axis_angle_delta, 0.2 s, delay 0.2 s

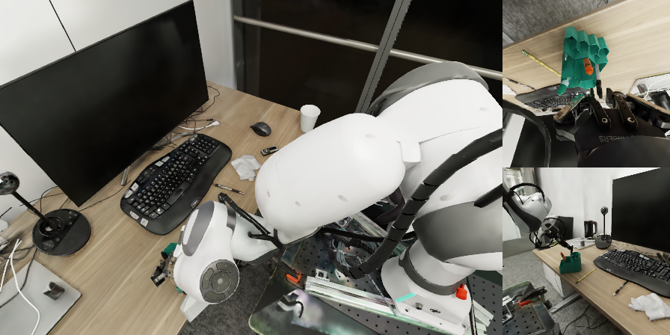R 576 327 130, 64 -7 -76, 19 98 7, 35. Camera 235 444 837, 36 -55 -76, -84 -54 0

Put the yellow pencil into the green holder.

position: 0.0 -3.3 4.3; rotation: -0.10 0.91 0.39 11.4; gripper: 5.8
